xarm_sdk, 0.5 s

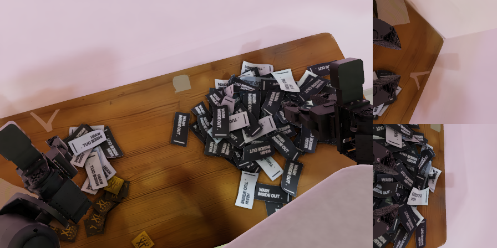R 404 -290 103, 64 -1 -77, -2 -100 0, 55. L 455 297 113, 62 31 -72, 45 -89 1, 46. Camera 154 57 890, 33 -10 -94, -29 -96 0
right.set_servo_cartesian([404.0, -290.1, 103.5, -179.9, -39.7, -0.9])
right.set_gripper_position(506)
left.set_servo_cartesian([454.7, 296.9, 113.1, 179.5, -44.2, 27.4])
left.set_gripper_position(426)

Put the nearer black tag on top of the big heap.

right.set_servo_cartesian([392.3, -291.3, 141.8, -180.3, -39.9, -0.5])
right.set_gripper_position(642)
left.set_gripper_position(421)
